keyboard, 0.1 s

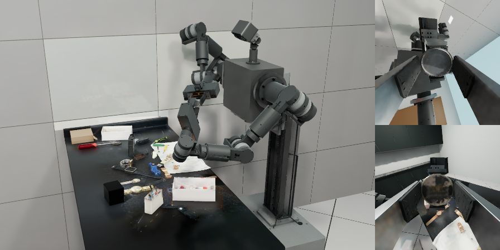R 35 504 1677, -26 17 -95, -94 17 29, 47. L 31 511 1659, 20 -41 89, -27 -90 -35, 47. Camera 811, 0 34 94, 100 0 0

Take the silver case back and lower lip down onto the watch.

R> x6 L> z14
